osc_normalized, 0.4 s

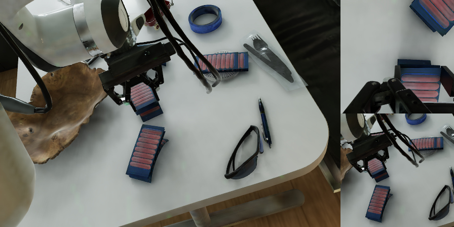R 467 113 59, -15 -7 -99, -54 84 2, 56. Camera -17 -219 717, 54 31 -78, 18 -95 -25

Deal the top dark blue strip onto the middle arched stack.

[-0.004, 0.001, -0.006, 0.000, 0.000, 0.005, -0.02]
